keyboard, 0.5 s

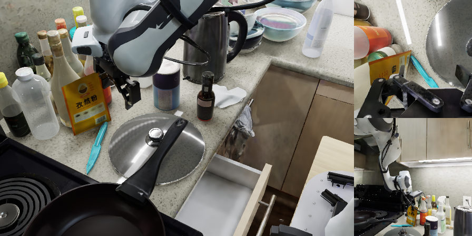R -155 540 666, -10 98 19, 71 21 -67, 88. Camera 669, 0 68 74, 100 0 0

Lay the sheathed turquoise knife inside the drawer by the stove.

> a34 f24 s29 i5 q18 l4
